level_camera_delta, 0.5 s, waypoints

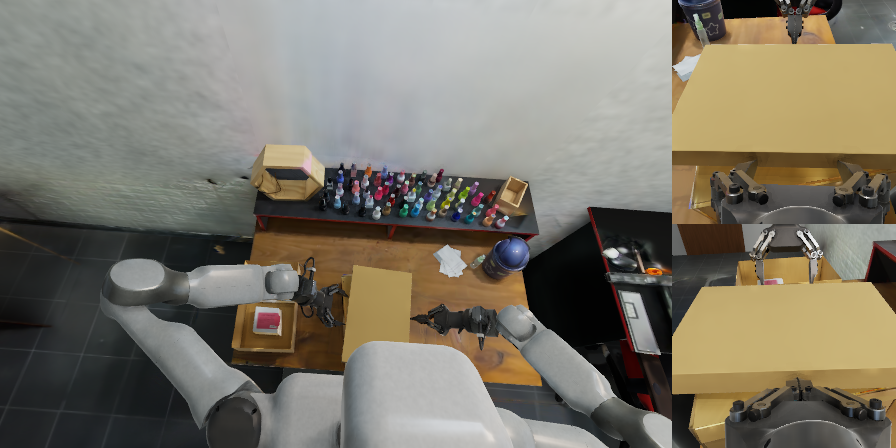R 264 1110 203, -79 60 13, 16 0 99, 0. L 52 1113 230, 68 73 -10, -14 -1 -99, 89. Camera 1296, 2 90 44, 100 -2 0

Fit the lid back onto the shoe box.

R488489497500498503500 L508488496500501497500
